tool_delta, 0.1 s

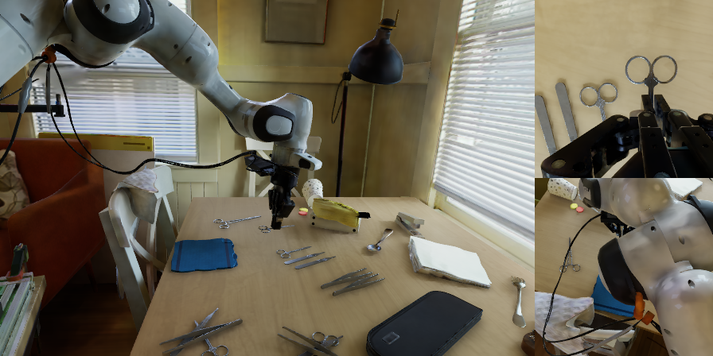R 36 367 846, -13 99 -7, -34 2 94, 5. Camera 432, 1 27 96, 100 -3 0

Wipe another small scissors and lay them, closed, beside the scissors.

R482507517500495481495
